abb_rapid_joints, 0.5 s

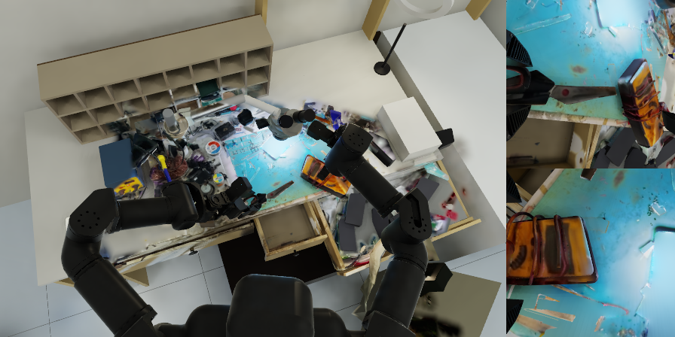R joints -84 -30 81 -71 -10 71 77, 572 -218 73, -1 14 -99, 84 -53 -8, 94. L joints -107 46 -129 -117 92 15 10, 453 30 48, 37 -60 -71, -85 -53 0, 42. Camera 49 40 1222, 41 0 -91, 3 -100 2
T_ROB_R: MoveAbsJ [-83.7,-30.2,81.1,-71.0,-9.9,71.1,77.2], vmax, fine, tool0;
T_ROB_R: g_MoveTo 93.9;
T_ROB_L: MoveAbsJ [-107.3,46.1,-129.1,-117.1,91.9,14.9,10.4], vmax, fine, tool0;
T_ROB_L: g_MoveTo 41.7;

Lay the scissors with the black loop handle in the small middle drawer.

T_ROB_R: MoveAbsJ [-83.8,-30.2,81.1,-71.2,-9.9,71.1,77.2], vmax, fine, tool0;
T_ROB_R: g_MoveTo 93.6;
T_ROB_L: MoveAbsJ [-108.7,44.1,-126.1,-123.9,105.2,17.4,24.2], vmax, fine, tool0;
T_ROB_L: g_MoveTo 0.0;
